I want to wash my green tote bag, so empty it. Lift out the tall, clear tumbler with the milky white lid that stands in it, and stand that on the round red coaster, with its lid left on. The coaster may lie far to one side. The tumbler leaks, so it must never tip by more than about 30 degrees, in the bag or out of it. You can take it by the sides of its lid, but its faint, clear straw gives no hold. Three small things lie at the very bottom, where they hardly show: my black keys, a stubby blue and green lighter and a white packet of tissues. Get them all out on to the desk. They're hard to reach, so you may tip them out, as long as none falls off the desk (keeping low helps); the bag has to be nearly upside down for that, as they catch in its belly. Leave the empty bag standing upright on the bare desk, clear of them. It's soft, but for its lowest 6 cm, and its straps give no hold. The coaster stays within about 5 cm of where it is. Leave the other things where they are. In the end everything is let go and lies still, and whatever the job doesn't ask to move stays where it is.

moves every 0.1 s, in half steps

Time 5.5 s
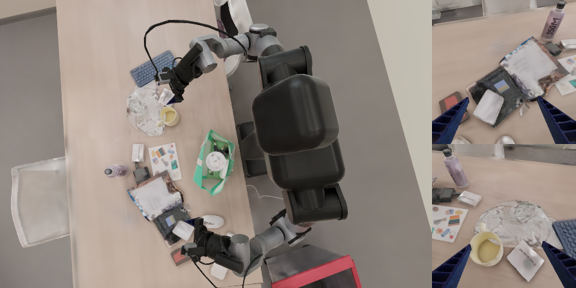C585 R434721328427559466458500591104e543692375 L462719169418557505507502600103e574707179

R506496489501502496500
R511492480501506492500
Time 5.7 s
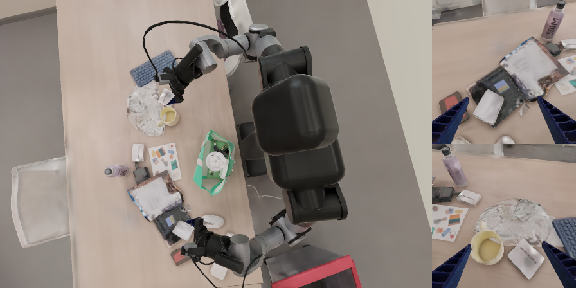C585 R435721327427561468460501592104e541692374 L462719169418557505507502600103e574707179

R521478455503510484500
R532472440502514476500
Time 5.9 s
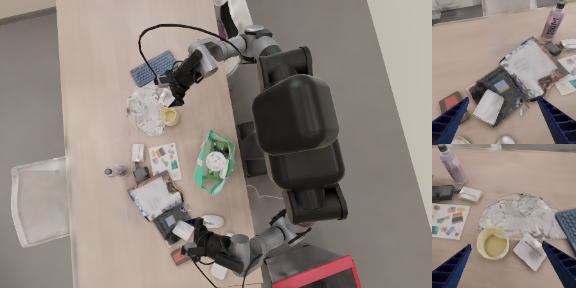C585 R438720322431567472466504594104e536692373 L462719169418557505507502600103e574707179

R536462425504516474500
R537462423504518472500
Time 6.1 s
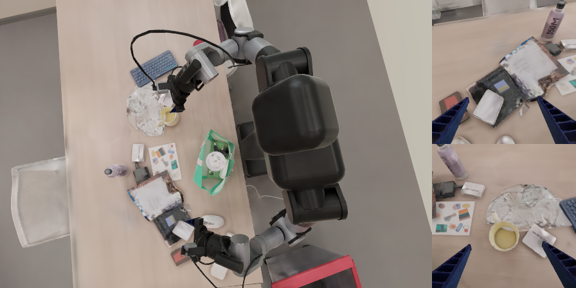C585 R441718317435573476472506596104e528692371 L462719169418557505507502600103e574707179

R540460417504516474500
R542464416502516472500e376454441
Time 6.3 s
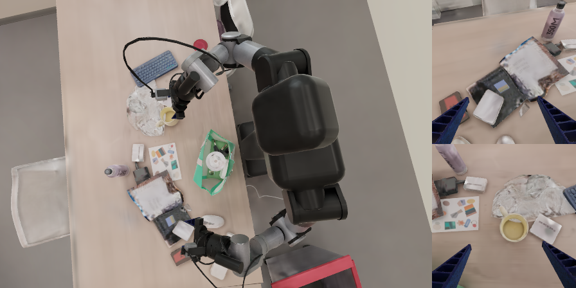C585 R447713307444581482481508598104e512688364 L462719169418557505507502600103e574707179

R548468415502516472500e376396468
R549470423506518473500
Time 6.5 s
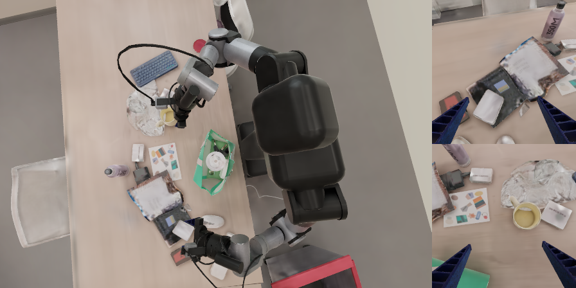C585 R453710298452587486489510599104e500678360 L462719169418557505507502600103e574707179

R555474424508518473500
R560476418506516475500e420392430
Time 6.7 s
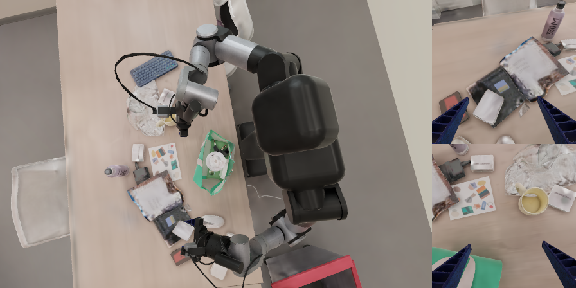C585 R460708290461592490497509600104e491667354 L462719169418557505507502600103e574707179

R561480421505514479500
R564484419504514478500
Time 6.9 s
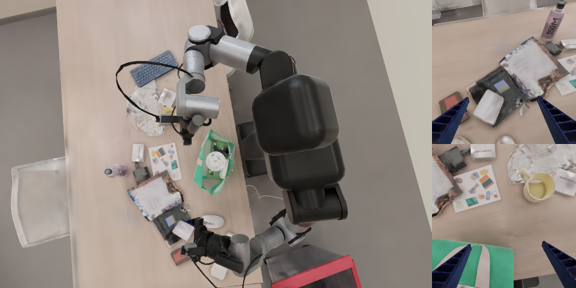C585 R466707282469595494504508600104e485659346 L462719169418557505507502600103e574707179

R568488418504514478500e464446409
R568488420503514480500e474452409
